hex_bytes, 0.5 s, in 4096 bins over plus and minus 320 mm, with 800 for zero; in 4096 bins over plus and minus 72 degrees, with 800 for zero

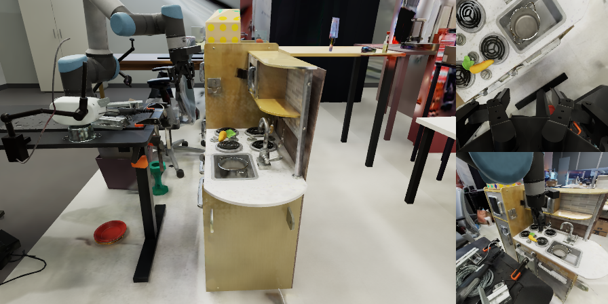R -177 238 1206, 11 99 0, -52 6 -85, 62. Camera 612, 0 40 92, 100 0 0

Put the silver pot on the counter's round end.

A3283BACB85183B76474F
